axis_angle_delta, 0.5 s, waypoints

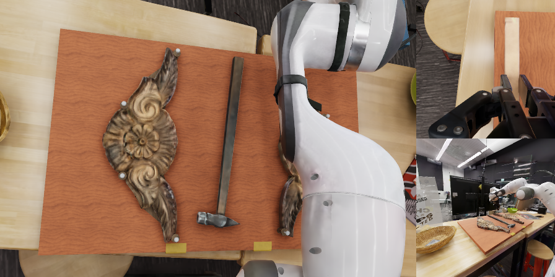R 718 -276 109, -4 -42 -91, -100 7 1, 17. Camera 449 193 732, 12 -24 -96, -5 -97 24

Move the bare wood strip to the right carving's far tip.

position: -0.7 -5.1 -3.2; rotation: 0.03 -1.00 -0.01 0.7; gripper: 0.0
